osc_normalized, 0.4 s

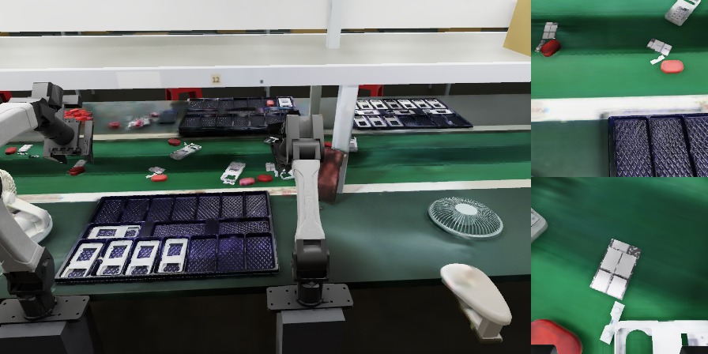R 578 -307 34, 59 23 -78, 37 -93 1, 28. L 337 302 216, 74 -3 -67, -3 -100 1, 73. Camera -635 -169 677, 88 -5 -48, -6 -100 0

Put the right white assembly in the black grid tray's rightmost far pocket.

[-0.006, 0.000, -0.059, 0.000, 0.016, 0.000, 0.25, 0.000, 0.000, 0.000, 0.000, 0.000, 0.000, -0.97]
